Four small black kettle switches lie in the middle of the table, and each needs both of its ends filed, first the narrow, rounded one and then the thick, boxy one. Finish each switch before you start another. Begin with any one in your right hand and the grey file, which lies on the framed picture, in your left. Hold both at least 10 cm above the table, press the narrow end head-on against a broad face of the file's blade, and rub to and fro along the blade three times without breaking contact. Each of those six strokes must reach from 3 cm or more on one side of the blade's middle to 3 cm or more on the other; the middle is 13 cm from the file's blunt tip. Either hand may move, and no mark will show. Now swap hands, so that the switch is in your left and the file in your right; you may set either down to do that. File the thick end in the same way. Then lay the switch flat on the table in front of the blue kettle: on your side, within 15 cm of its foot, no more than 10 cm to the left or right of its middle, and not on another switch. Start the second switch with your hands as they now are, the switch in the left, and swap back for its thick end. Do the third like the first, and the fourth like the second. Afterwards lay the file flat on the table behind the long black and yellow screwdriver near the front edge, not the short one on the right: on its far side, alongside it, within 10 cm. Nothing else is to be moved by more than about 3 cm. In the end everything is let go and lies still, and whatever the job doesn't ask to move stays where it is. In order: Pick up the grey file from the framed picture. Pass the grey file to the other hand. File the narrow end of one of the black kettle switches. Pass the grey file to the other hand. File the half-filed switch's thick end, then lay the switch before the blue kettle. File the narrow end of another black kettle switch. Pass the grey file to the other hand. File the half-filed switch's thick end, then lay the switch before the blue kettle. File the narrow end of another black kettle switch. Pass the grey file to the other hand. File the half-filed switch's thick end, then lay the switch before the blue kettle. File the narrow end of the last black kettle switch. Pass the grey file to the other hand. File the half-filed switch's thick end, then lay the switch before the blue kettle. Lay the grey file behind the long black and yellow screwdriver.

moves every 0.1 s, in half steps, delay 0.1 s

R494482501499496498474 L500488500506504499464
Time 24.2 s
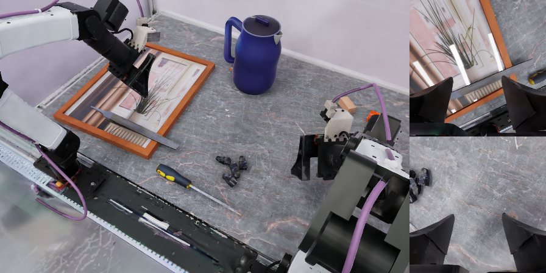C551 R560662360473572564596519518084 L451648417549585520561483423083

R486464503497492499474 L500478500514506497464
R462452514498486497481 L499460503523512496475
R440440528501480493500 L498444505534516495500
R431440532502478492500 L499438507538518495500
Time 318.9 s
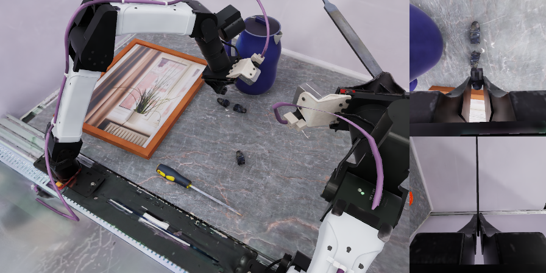C551 R569584357515498599501400498004 L508658423538592498454517413018

R501510502 L465550433467508523490
R500508500 L466536443472506520490
R500504500 L471514456480504513490
R500504500 L477504467485502510490
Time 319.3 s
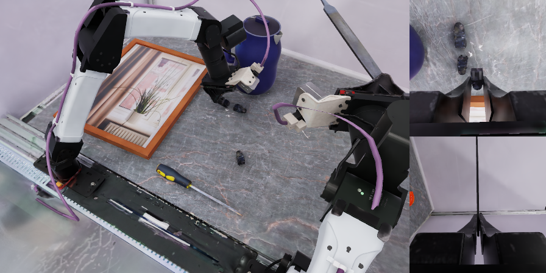C551 R569585357515498599501400498004 L506664419532594488451505413018

L483502477490502508490
L488500486496502505490
L494500494
hold
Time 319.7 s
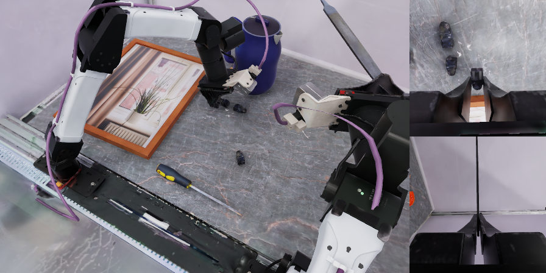C551 R569585357515499599502400498004 L504664416528594482450498413018

hold
hold
L499508503
L500516504
L501526506
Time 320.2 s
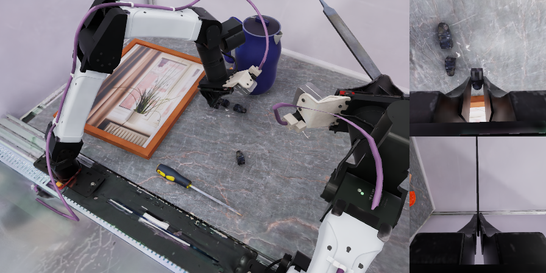C551 R569586357515499599502400499004 L503664415528594482450498413018

L505532509
L509534511
L509534511
L506534510
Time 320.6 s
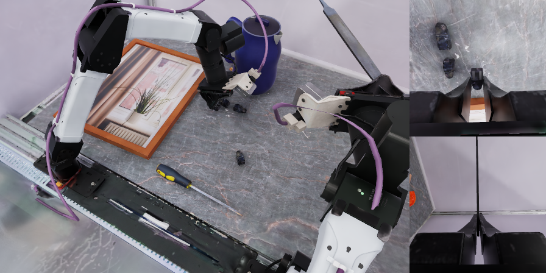C551 R569586357515499599502400499004 L504667415528594482450498414018

L504534511
L504534511
L504534511
L501532511
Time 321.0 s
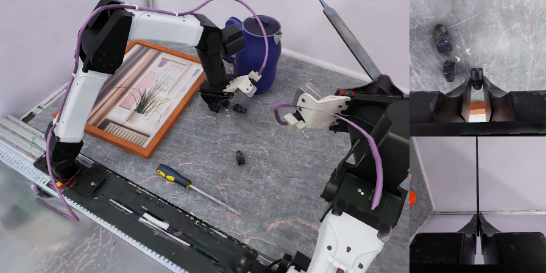C551 R569586357515499599502400499004 L504669416528594482449499414018

L500528509
L500522509
L501518511
L500518509
